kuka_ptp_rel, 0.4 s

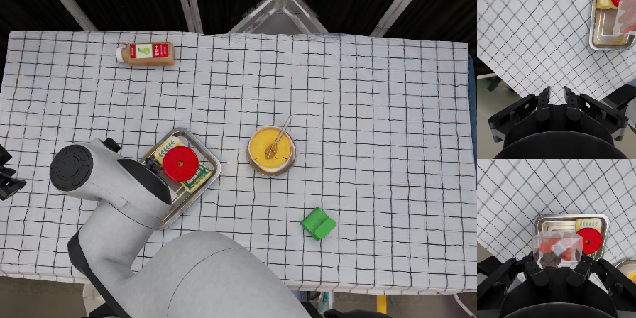R joints 19 24 30 -117 -18 136 -34, 398 184 122, 0 -3 -100, 76 -65 2, 77. L joints 23 -5 6 -145 1 140 22, 395 465 171, 0 0 -100, -64 -77 0, 30. Camera 347 -50 911, 17 1 -99, 7 -100 0

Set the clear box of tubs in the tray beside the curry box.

R: PTP_REL {A1 0.93, A2 2.79, A3 -1.41, A4 0.29, A5 -1.80, A6 2.30, A7 1.03}
R: GRIP(37.1)
